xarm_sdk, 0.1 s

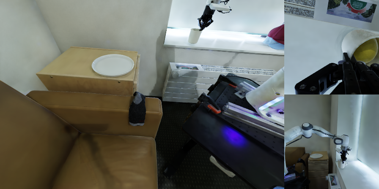R 537 -460 179, 0 6 -100, 58 81 5, 6. Camera 155 574 423, 48 -50 -72, -68 -73 6
arm.set_servo_cartesian([536.7, -459.9, 179.5, 177.0, -2.2, 144.7])
arm.set_gripper_position(54)

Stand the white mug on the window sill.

arm.set_servo_cartesian([550.7, -469.6, 180.7, 175.8, -0.1, 144.7])
arm.set_gripper_position(0)
